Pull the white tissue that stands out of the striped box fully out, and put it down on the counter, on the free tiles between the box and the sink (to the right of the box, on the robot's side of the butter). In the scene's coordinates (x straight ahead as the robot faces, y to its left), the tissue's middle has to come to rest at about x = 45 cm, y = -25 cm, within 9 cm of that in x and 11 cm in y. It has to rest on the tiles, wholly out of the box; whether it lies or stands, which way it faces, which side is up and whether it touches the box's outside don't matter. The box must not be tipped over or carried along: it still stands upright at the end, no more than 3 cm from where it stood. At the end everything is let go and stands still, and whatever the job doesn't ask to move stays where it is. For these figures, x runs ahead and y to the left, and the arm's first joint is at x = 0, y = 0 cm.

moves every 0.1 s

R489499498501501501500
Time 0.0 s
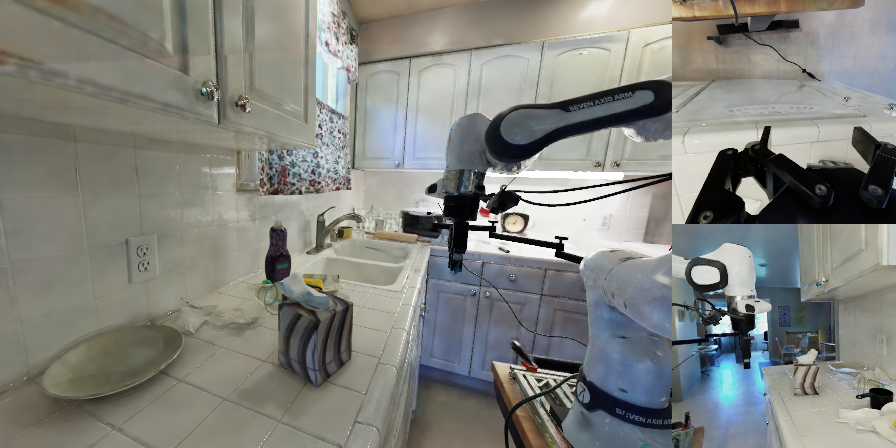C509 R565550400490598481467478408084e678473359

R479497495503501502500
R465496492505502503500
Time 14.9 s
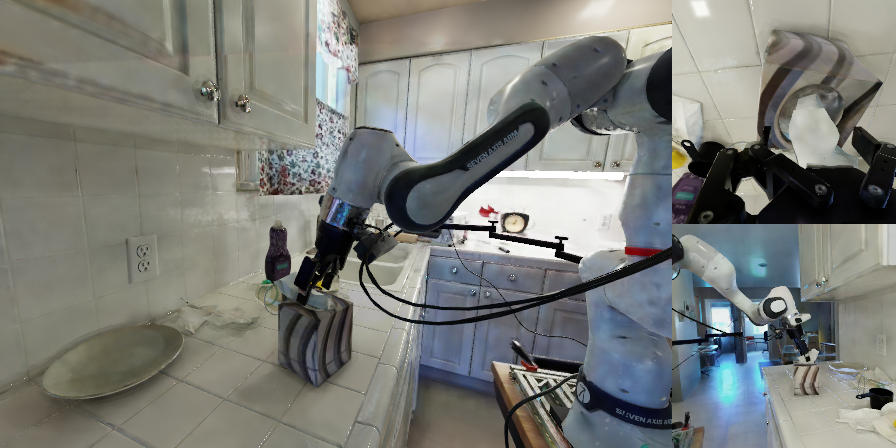C509 R487561388470594516453500412084e619462370

R498499500
R499498499
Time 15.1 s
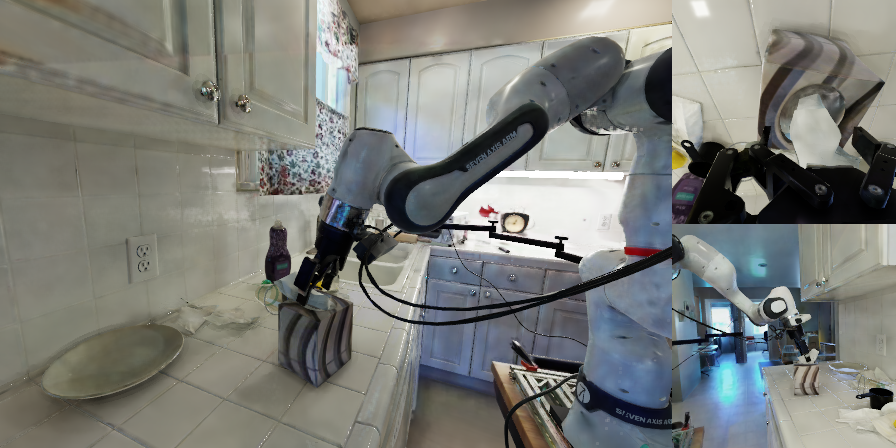C509 R487561389470594516453500412084e619462370

R499498499
R499498499
R499498499
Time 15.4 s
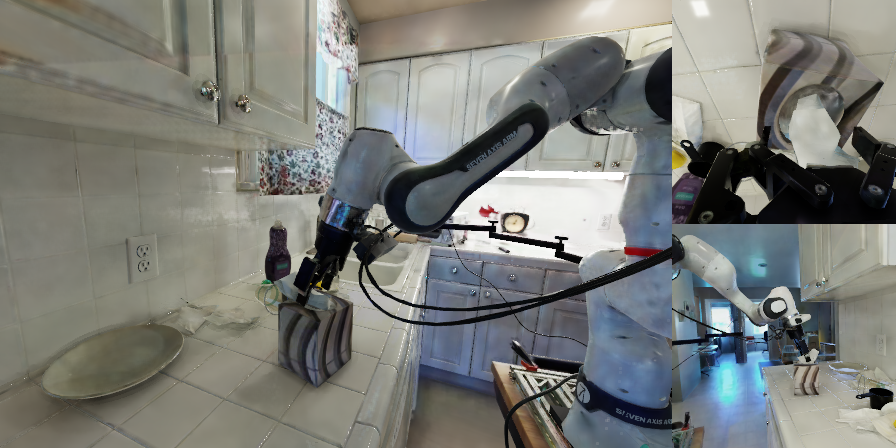C509 R487561388470594516453500412084e619462370

R499498500
hold
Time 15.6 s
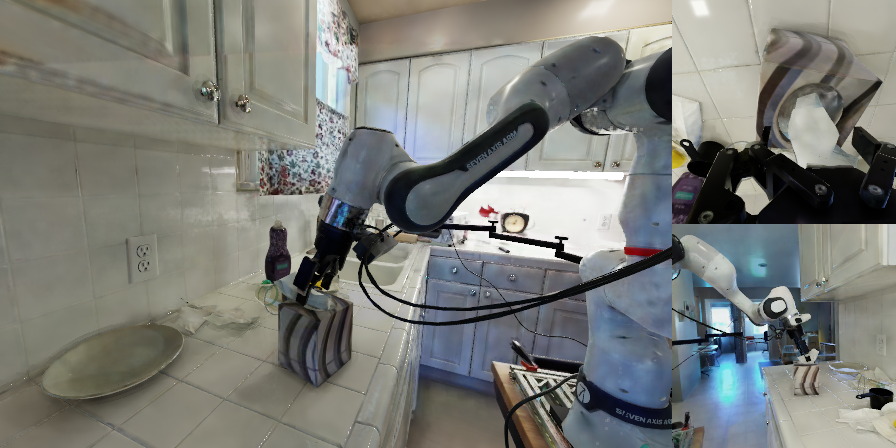C509 R487561388470594516453500412084e619462370

hold
hold
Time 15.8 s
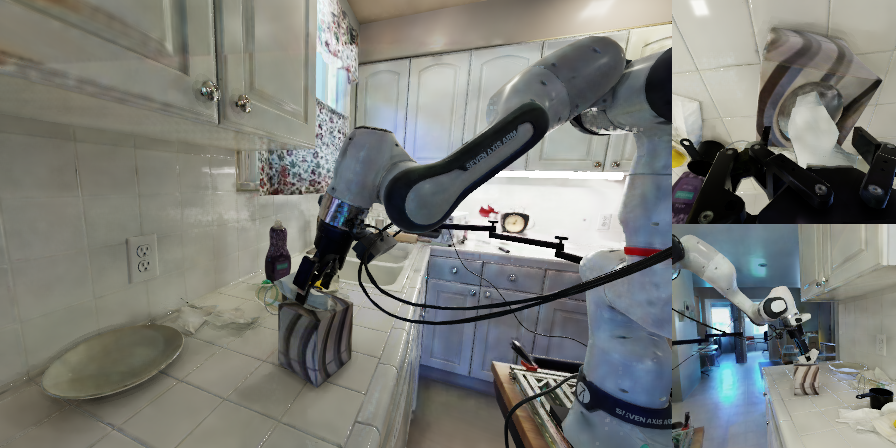C509 R487561388469594516453500412084e619462370

hold
hold
R501500499500500500460
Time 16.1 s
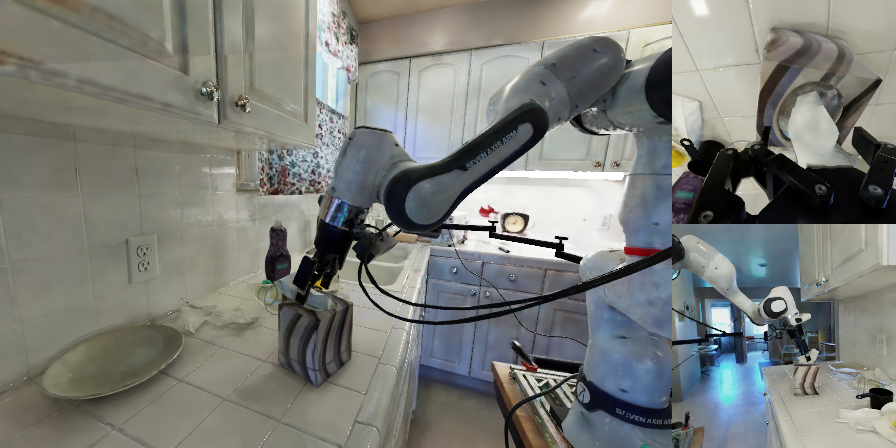C509 R487561388469594516453500412083e619462370

R501500499500500500460
R501500500500500500460
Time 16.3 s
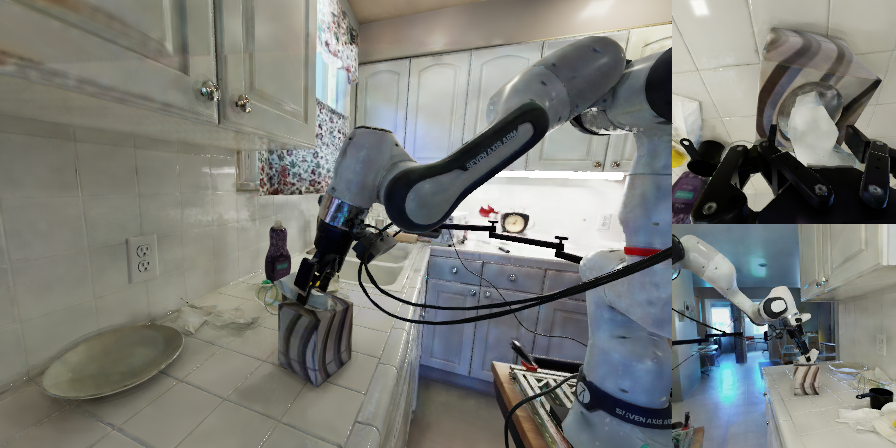C509 R487561388469594516453500412072e619462370

R501500500500500500460
R501500500500500500460
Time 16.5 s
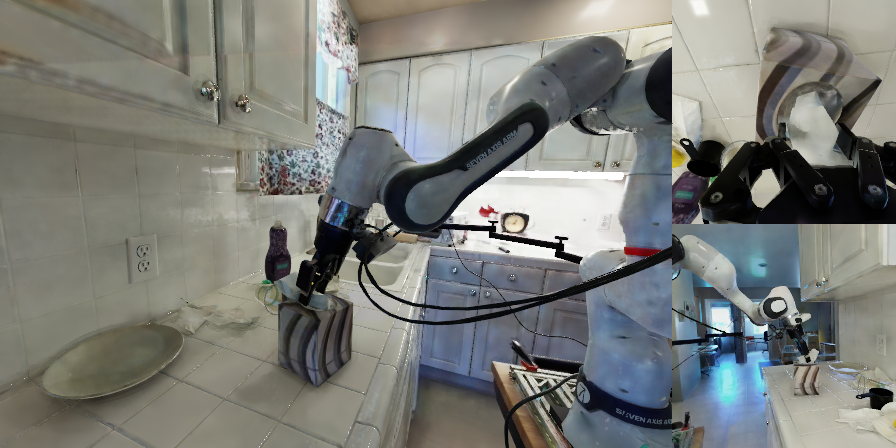C509 R487561388469594516453500412050e619462370

R501500500500500500460
R501500500500500500460
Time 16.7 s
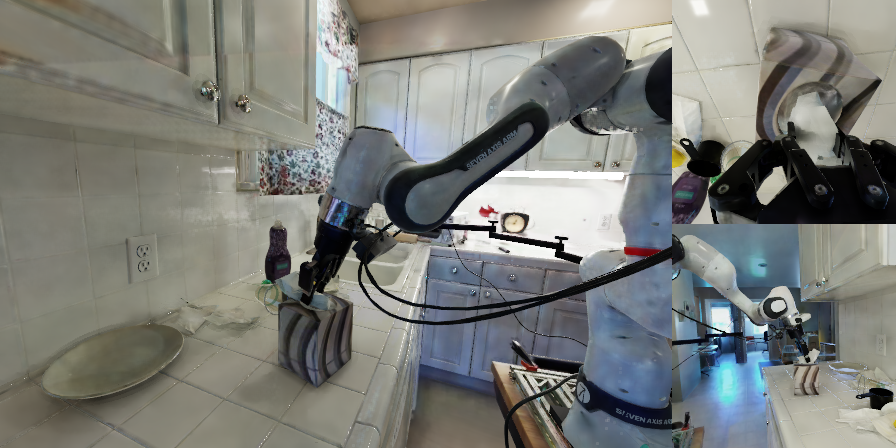C509 R487561388469594516453500412032e619462370

R501500500500500500463
R501500500500500500472
